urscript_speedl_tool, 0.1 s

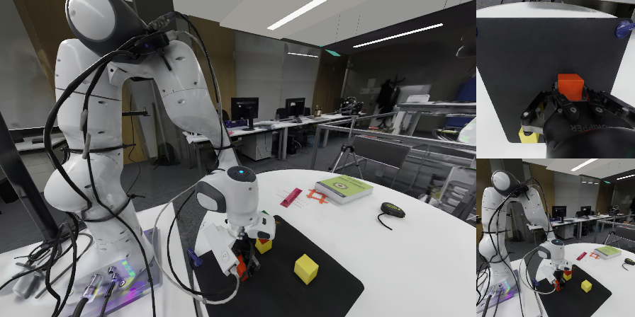R 6 507 329, 0 100 0, -53 0 85, 51. Camera 540, -1 37 93, 100 3 0

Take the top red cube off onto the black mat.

speedl(in_tool([0.002, 0.000, 0.004, -0.03, -0.02, 0.02]), a=5)
rq_move(48)
